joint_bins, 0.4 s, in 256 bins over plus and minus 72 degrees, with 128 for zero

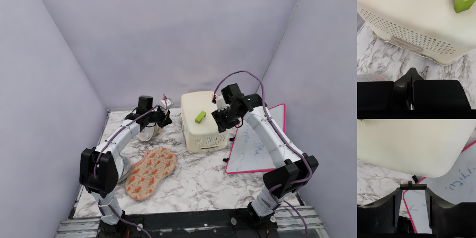R joints 16 99 109 -73 0 -10, 359 -213 238, 42 12 -90, 41 -91 7, 43. L joints -21 109 94 -21 36 21, 460 51 198, 42 -76 -49, -87 -49 2, 0. Camera -66 15 822, 65 -1 -76, -5 -100 -3

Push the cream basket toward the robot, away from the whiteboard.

125 152 155 126 128 136 0 128 128 128 128 128 128 0
